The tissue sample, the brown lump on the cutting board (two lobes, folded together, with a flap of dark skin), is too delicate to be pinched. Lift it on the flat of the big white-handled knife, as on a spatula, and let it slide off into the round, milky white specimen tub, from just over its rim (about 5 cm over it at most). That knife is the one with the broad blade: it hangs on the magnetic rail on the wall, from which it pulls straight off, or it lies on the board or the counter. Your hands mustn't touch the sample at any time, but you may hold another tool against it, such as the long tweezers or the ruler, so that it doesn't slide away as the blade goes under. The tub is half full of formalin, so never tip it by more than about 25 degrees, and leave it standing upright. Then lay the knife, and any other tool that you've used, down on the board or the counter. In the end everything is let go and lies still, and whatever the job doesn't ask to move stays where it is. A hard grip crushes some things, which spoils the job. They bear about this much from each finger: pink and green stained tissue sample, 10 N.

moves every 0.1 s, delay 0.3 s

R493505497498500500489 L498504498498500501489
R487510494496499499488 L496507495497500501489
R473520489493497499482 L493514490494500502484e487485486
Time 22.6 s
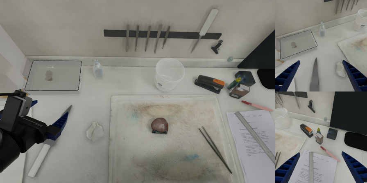C563 R652629303468559574592501539102e665575186 L444632297528558576594500466102e458614193

R464527485491497498487 L491519487492499504489e483480482
R455532480489496498482 L488527481488499505484
R450535478488495498487 L486532478486499505489
R448535478488495498482 L483535477485499506484e482478491
R447533479488495498487 L483536476484499506489e480475491
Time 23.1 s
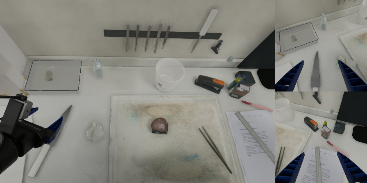C563 R642638298469567567592503540077e667572188 L441639293525567570594500467080e454609189

R447531479489495497482 L482537473483499506484
R446529479490496497487 L483536475484499506489
R444526477491497498487 L485532478486499505488
R444523476491497498492 L487528482488500504492e486484503
R452519478493498498500 L490523487491500503500e486483503
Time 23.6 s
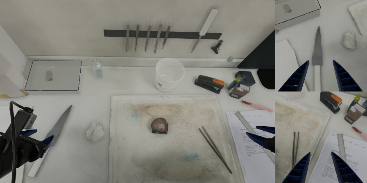C563 R618657285471583548589505544048e667579195 L432657280516586549595500469055e447601186

R459514482495499498500 L493520487493500503500
R472512486496500499500 L496515492496500502500
R481509493 L498510497
R493506497 L499504500
R498502498e502500505 Le496495501
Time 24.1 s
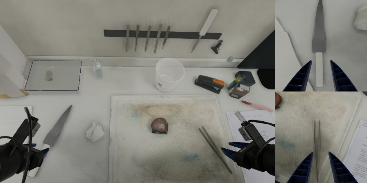C563 R597668274476590536589505545038e657599200 L427669272510594534595500470045e442596188

Re503498505 Le496495501
hold
hold
hold
hold
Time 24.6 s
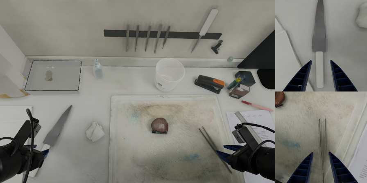C563 R594670272476591535589506545038e655601200 L427671272510594533595501470045e441595189

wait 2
R503510498501500497500 L497510501
R506520495502501495500 L495520502
R504526490 L497523502
R503525491499501499500 L499522502
R503519495 L500517502
R500515496 L501512501
R500508498 L501506501
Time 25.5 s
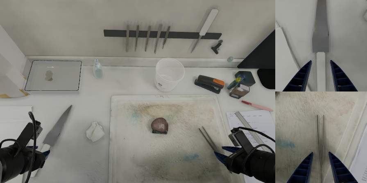C563 R596677271480590538589501545038e653603198 L425679272510594533595501470045e442598190

R501503498 L501502501
R501502498
R501502498
R501502498
R501502498
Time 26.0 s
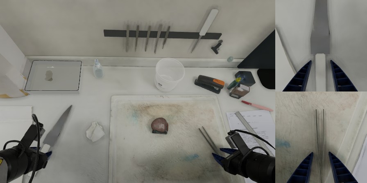C563 R596681271481590538590500544038e652604196 L425683272510594533595500470045e443600192

R501502498
R501502498
R501502498
R501502498
R501501498
R501501498
R501502498
R501502498499500499463 L500500500499500500460
R501501498499500499463 L500500500499500500460
R499501497499500500478 L499500500500500500470
R500500498499500500495 L499499500500500500478
R501500499500500500495 L499500500500499500478
R501500499500500500495 L499500500500499500478
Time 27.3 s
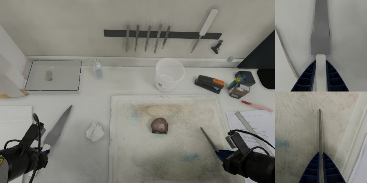C563 R596681271481591538590500544006e652604196 L425683273510594533595500470023e443600192

R501496500 L502492501500501500490
R500493500 L504485502500502500490
R499486502 L517479512502508502490
R499481502501499500495 L529477518502513503490
R496476503501496501495 L542479525503518503490
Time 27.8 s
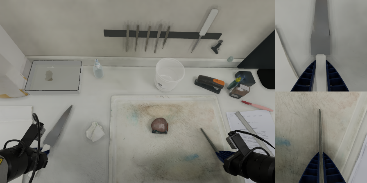C563 R596681270481591537589500545007e652603196 L426681272510594532595500469023e443599192

R494473503501494501495 L549481530504522503490
R487475505502489501495 L555486531504524504490
R480480505502484502495 L555488532504524504490
R476487503502482502495 L558492531504525503490e496501536
R475493502502482502495 L557493532505525504490e498501540
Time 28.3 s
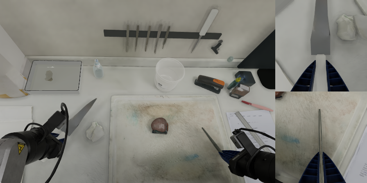C563 R594671269477591535586502551007e655601200 L444671284515593533582507443023e440598197

R470497500501481501495 L557496530505526504490
R469499501501481500495 L558498530505526503490
R466501502501482500495 L559500529505525503490
R466503503501483498495e488512541 L560501528505526502490
R467504506501486498495e485511543 L561502527505527501490e520505545
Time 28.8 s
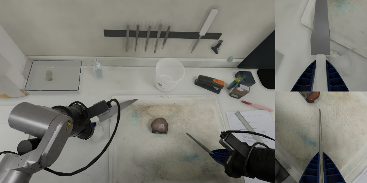C563 R581667267465590525565504576007e657602211 L472669300522593531547517413023e440600216

R469504511501488498495 L561503526506526501490e523503544
R474505511501490498495 L560504525506527500490
R476503512502492498495 L559505523506527500490
R482503511501495498495e488499531 L550503520505522499490
R484502511501496499495e493495531 L543502515504518498490
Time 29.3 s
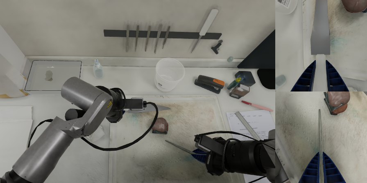C563 R565670268462591515543503590007e649608229 L501671314532591526500527404023e450604238

R490501510502497499495 L530502511502513499490
R492500507501498499495 L523501508501509499490
R495499504e499496512 L512499505501504499490
R498498503e502495509 L506499501
R499498503 L503499500
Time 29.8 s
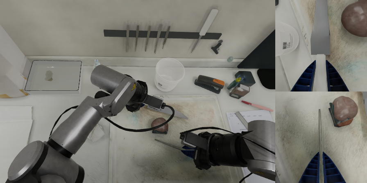C563 R557673272464592513536501593007e643609240 L522673323541589519467534412023e462605252

R499498502 L503499500
R498498502 L503499500
R498498502 L503499500
R499498502 L502499500
hold
hold
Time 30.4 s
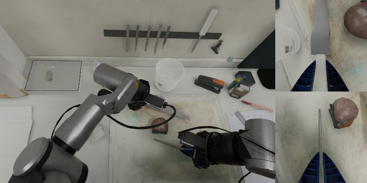C563 R557673272464592513535501594007e642608243 L523673324542589519466534412023e464605253

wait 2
R497508504500501501495 L501508497500500501490
R493517507500503500495 L502517493
R495519506 L499519488500500502490
R495516505499501500495e496500507 L495515486
R500512508e500495509 L493508485501501501490
R504508509 L490505483
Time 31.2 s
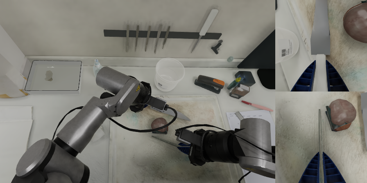C563 R555676275464592515537500593007e641609243 L525677322541589519466535413023e464606252

R503505505 L491503484
R501502501 L492502485
L492502487
L492502488
Re503495506 L492501489
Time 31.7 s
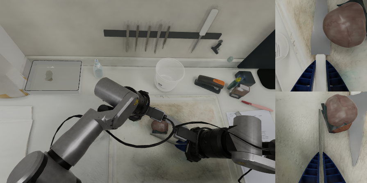C563 R554680278464592514538500592007e640608245 L523679314541589519465535413023e460608246

Re503494507 L492501490
L492502489498499502490
L492503486495499503490
R501500501 L492504484491500504490
R502500502 L492504484489501504490
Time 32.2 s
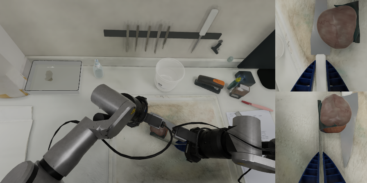C563 R554680278464592514537501593007e640607247 L521679309540589520465535413023e457608242

L495498495486500504490
L499495499483500504490
Re502495506 L502492505486500502490
Re502495506 L501494504488500502490e512481529
L499497502493500502490e504485519
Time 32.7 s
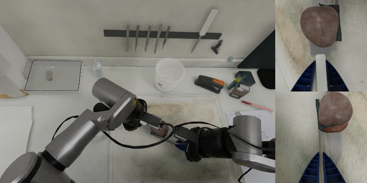C563 R555680278464592515538500593007e640607247 L518680302535594500464514408023e459606247

L496499503
L496501500
L497500500
L497500500
L498500500
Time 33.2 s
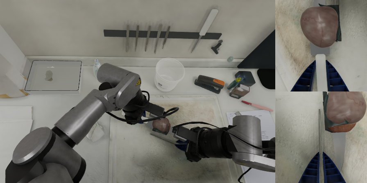C563 R554680278464592515538500593007e640606248 L519678303534593487463500407023e464601257

hold
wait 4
R507500495501501502495 L500495501
R514499489502501503495 L500490502
R517501486 L502480508502497499490
R513502488 L503474513502495499490e489479509
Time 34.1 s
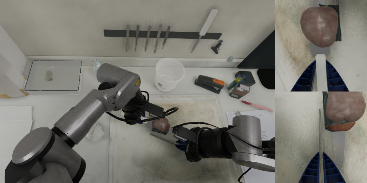C563 R555680278463592515538500593007e641605248 L519678303533593487464500407023e463600257

R512502491 L505469523503493499490e491474514
R512503490 L504467530505491500490
R507502494500499501527 L507466534505489499490
R503502496500499501527 L508467537505487499490
R501495499500500500519 L509471541505486499490e508478517
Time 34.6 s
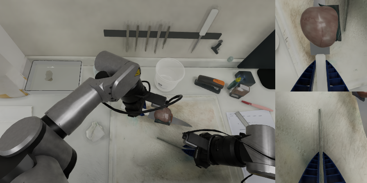C563 R562680273462591517539500592007e649603242 L520666310535593493473502404023e460593261

R501488499 L510475543504486499490e512478518
R504475501 L507482546504485500490
R509465501 L510487547505484500490
R525460503501500500523 L511492544504485501490
R540460503501500500523 L510495542504486501490
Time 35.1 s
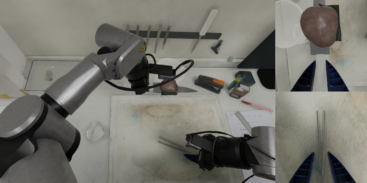C563 R563677272461591516538501592033e652600241 L522651331536593509499510400023e464584269

R547469504501500499535e535453481 L509498535503488500490
R547477501501500499525e530452476 L507500529503490500490
R537486500501501499536 L505501521502493501490
R527492500500501498525 L505500514501496501490
R513497499500500499512 L504500507
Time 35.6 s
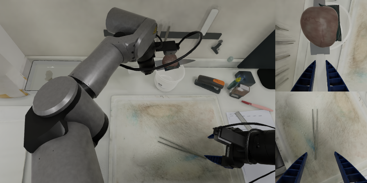C563 R579659273460590515538501593072e665583239 L525649352531592523524516404023e478580276

R505499501 L502500502
hold
hold
hold
hold
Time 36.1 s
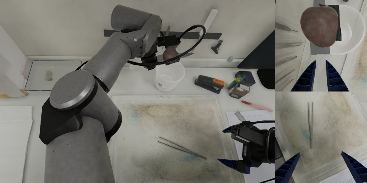C563 R588656273461591516538500592101e671571234 L526649356528592526530517406023e483579277

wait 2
L499500501505500501490
L498500501510499503490
L495501499512500504490
L495501499514501505490
L496500499514501505490
L498501498512501504490
L499500499511500504490
L499500499511500504490
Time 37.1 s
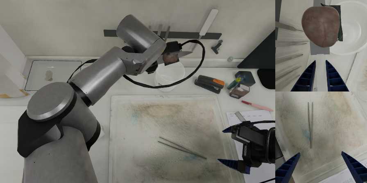C563 R588656273461591516538500592101e671571234 L525648357522587545529538412023e473583273

L499500499511500504490
L498501499511500504490
L499500499511500504490
L498500499510500504490
L498501499505500502490
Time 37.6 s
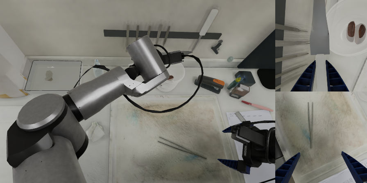C563 R588656273461591516538500592101e671571234 L525648357515576563525558423023e468588269

L499502499
hold
hold
hold
hold
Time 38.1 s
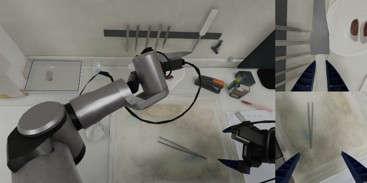C563 R588656273461591516538500592101e671571234 L525648357512570570523567429023e467591266

hold
hold
hold
hold
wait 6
L499499491497502499490
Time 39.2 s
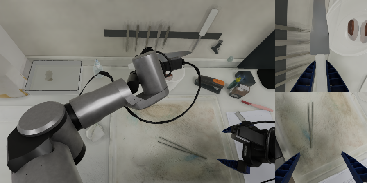C563 R588656273461591516538500592101e671571234 L525648357512570570523567429023e466591266

L498499483494503497490
L495500468490505494490
L494502455485506492490
L491509445481506491490
L491514440479505491490
L489526442478502494490
L490532448479501497490e491510485
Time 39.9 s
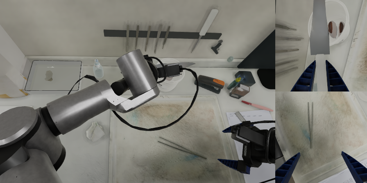C563 R588656273461591516538500592101e671571234 L524649341526580555523550417023e457588262

L491536456481499499490e499516489
L493537464482497500490
L496536472486498501490
L497535478489499501490
L499531484492499501490
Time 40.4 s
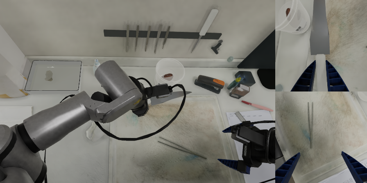C563 R588656273461591516538500592101e671571234 L520663315534591523525515404023e450589254

L500526491495499501490
L501519495
L501513496
L501507497
L501503497
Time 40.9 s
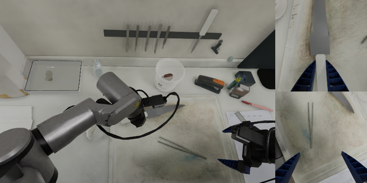C563 R588656273461591516538500592101e671571234 L519678307533594510527501404023e453595254

L501501498
L501501498
L501501498
L501501498
L501501498
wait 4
L501500500500500500520
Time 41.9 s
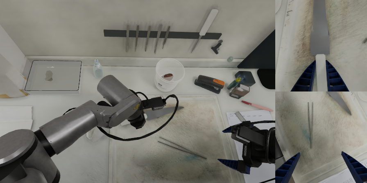C563 R588656273461591516538500592101e671571234 L519681306532594509527500404023e454596254

L500500500500500500520
L500500500500500500516
hold
hold
hold
hold
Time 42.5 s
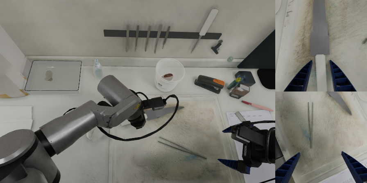C563 R588656273461591516538500592101e671571234 L519681306533594509527500404042e454596254

L499494500
L499489500
L497477501
L496469501
L485462500501500500520
L474458496501500500520
L467465494501500500531
